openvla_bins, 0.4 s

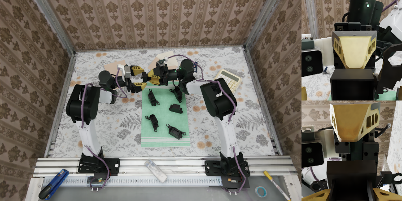R -3 -117 935, -99 11 -6, 0 50 87, 31. L -39 -116 933, 98 -19 -4, 14 86 -48, 77. Camera 943, -5 -48 -88

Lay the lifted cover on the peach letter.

128 128 128 128 128 128 0 128 128 128 128 128 128 210
